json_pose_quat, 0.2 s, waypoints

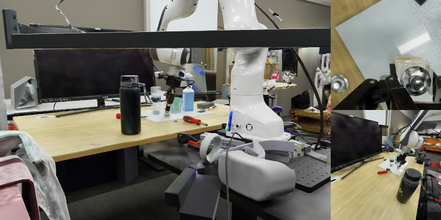R 498 -22 53, 13 21 -97, 86 -51 0, 37. Camera -585 776 286, 80 -58 -18, -59 -81 0
{"arm": {"position": [0.498, -0.022, 0.053], "rotation": [0.060, -0.861, -0.493, -0.108], "gripper": 0.037}}

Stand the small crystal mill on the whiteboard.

{"arm": {"position": [0.498, -0.022, 0.054], "rotation": [0.060, -0.861, -0.493, -0.110], "gripper": 0.000}}
